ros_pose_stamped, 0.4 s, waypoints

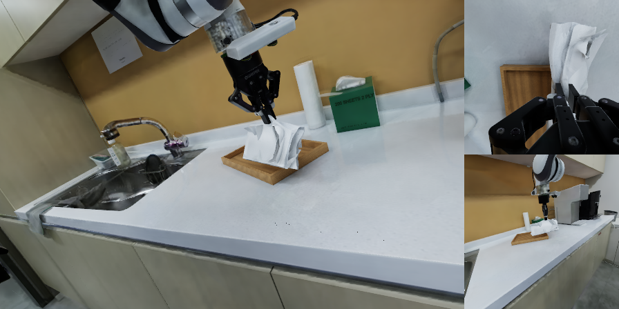R 671 88 157, 11 -6 -99, -85 51 -13, 9. Camera 162 -199 294, 73 61 -31, 51 -79 -34
pose: {position: {x: 0.6710, y: 0.0885, z: 0.1572}, orientation: {x: -0.491, y: 0.869, z: -0.055, w: 0.032}}
gripper: {position: 0.0086}

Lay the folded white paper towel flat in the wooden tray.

pose: {position: {x: 0.7241, y: 0.1859, z: 0.1495}, orientation: {x: -0.490, y: 0.865, z: -0.091, w: 0.051}}
gripper: {position: 0.0002}
